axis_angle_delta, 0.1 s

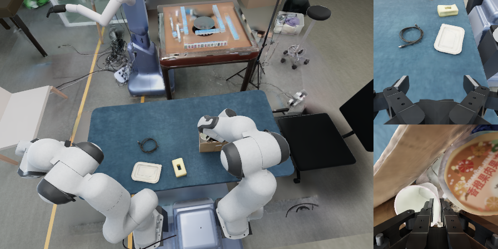R 440 -183 93, 6 28 -96, -71 -66 -24, 11. L 348 547 197, 1 -71 -71, -100 -2 0, 85. Camera -101 -3 1233, 50 -3 -86, -11 -99 -3

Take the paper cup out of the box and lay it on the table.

right position: 0.1 -0.2 0.0; rotation: 0.26 0.41 -0.87 0.2
left position: 0.0 0.0 0.0; rotation: -0.26 -0.97 0.00 0.1; gripper: 8.5
